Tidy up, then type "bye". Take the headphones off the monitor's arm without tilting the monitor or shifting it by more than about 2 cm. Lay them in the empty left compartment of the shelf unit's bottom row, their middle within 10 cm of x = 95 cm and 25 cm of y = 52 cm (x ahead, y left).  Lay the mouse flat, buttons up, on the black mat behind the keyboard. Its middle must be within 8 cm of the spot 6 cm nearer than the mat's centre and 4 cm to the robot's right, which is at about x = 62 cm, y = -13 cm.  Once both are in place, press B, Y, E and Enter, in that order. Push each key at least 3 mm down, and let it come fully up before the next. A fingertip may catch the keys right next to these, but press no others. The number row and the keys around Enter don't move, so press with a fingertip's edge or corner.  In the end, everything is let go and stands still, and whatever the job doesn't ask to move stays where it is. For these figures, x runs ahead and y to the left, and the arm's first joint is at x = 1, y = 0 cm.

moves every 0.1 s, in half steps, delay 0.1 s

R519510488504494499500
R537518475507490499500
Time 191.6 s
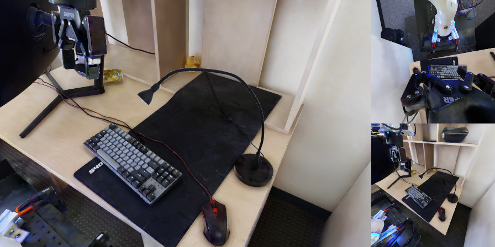C540 R449558352491596472427513567088e377483282

R559530460513482499500
R575536448517478498500
R579540442519476497500
R578538437519476497500
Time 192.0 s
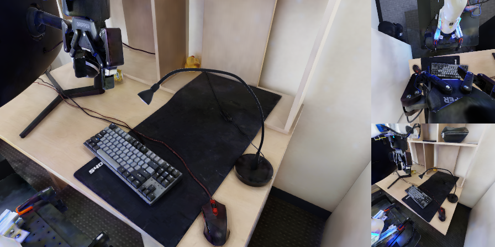C540 R457562348492597476423509563088e378483281

R574538438519474494500
R572536440519474494500
R552526456514478495500
R550530457514478495500
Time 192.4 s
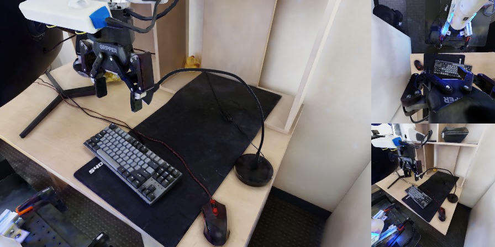C540 R469568340495599484417505555088e378484278

R557536459516478494500
R566544454516476494500
R551536461513480496500
R553544463513480496500
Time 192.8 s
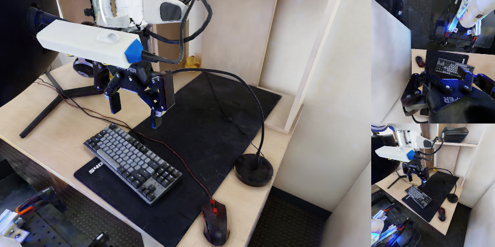C540 R477573335497600491412502547088e379484277

R558552469512478495500
R567562466513478494500
R552552471510482496500
R552556474510482496500
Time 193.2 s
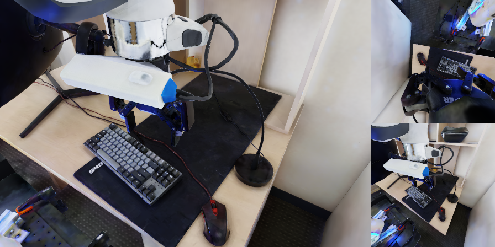C540 R485580331499600498408500539088e383483277

R555560480510480496500
R560570483513478496500
R546558491510482499500
R544562495510484499500
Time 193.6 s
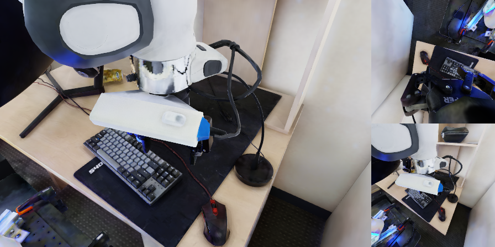C540 R492589327501600503405500531088e388482280

R545566499511482498500
R552576498514482498500
R541562498511486498500
R543566496509486498500
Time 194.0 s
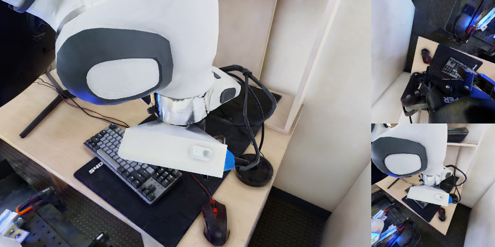C540 R498599326501600509403498524088e396481284

R547570501510484496500
R552578501513482496500
R547562495507486496500
R553566493504486496500
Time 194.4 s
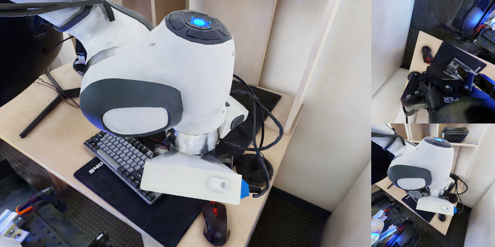C540 R502609326500599516402497517088e404481293

R557568494506484495500
R563578495506482495500
R556564490502486493500
R556564487500486494500
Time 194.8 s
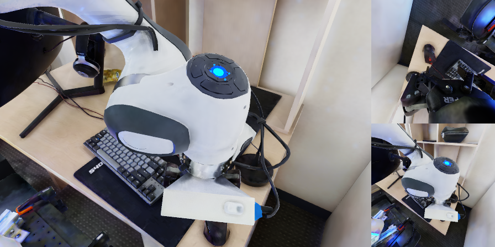C540 R507619327499598521401497511088e414484306

R553560490500486494500
R551556494503486494500
R546552494504488496500
R538544495506490497500
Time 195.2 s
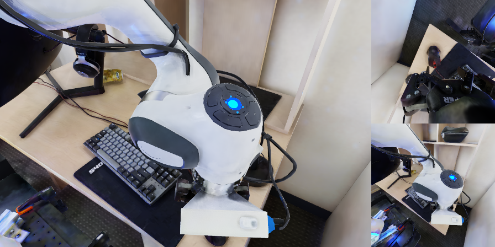C540 R512628326500598522400499505088e422488317

R530528497504492499500
R525520501506494500500
R521514505507494499500
R520514507508494500500
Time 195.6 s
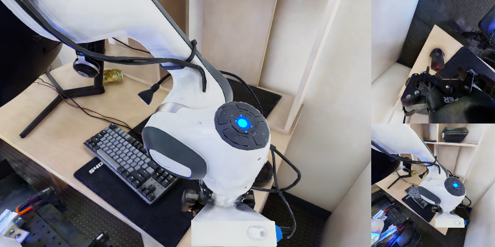C540 R516633324500598522400500503087e428492322

R518514505508494500500
R518516505508494500500
R518516505507494499500
R517512506507494499500
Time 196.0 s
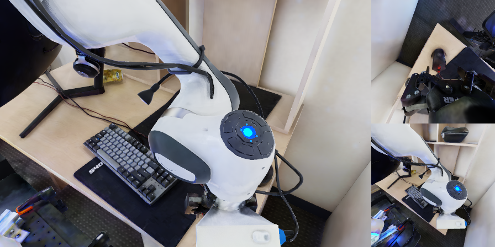C540 R517636325500597523400500501087e430494323

R514508506506496500500
R511502506506496500500
R510500505506498500500
R508498506507498499500
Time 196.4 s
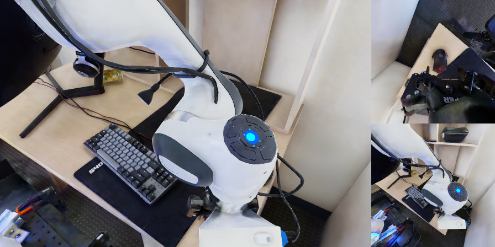C540 R518637325500597523400500500087e432495324

R508498506507498499500
R506498503506498500500
R504498502
hold
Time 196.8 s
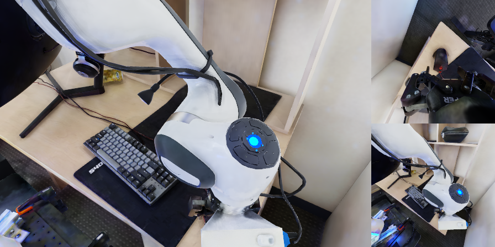C540 R519637325500597525400500499087e432495324

hold
hold
hold
hold
